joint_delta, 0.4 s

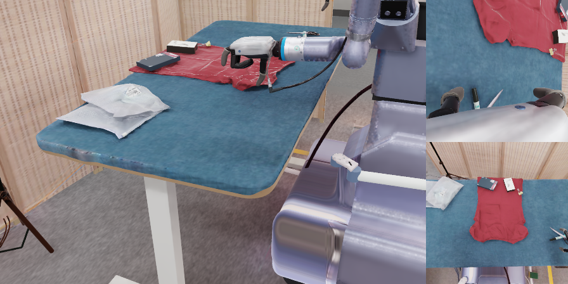R joints 7 -66 4 -92 -88 87 -12, 340 -395 188, 45 34 -83, 86 9 50, 100, tips -12 71 145, -16 165 139, -22 84 85, -39 81 76, -54 84 60. L joints -8 -65 -3 -96 81 81 14, 333 408 159, 37 -37 -85, 92 4 38, 97, tips 9 75 143, 18 164 140, 26 84 89, 39 86 72, 55 88 60. Camera -68 1408 565, 39 -78 -50, -90 -43 -4

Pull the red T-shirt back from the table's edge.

R585489528362621401285466t501513493i498486503 L359456451399355407733470t499510494i502488502
